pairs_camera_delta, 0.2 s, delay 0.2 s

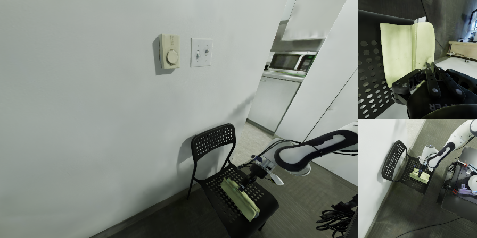R 352 394 640, -58 80 10, -67 -41 -62, 9. Camera 492, -1 -86 -51

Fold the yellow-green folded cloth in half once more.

position x=+14 y=-2 z=+23 rotation rx=-8.2 ry=-9.4 rz=+15.7 grip=-8
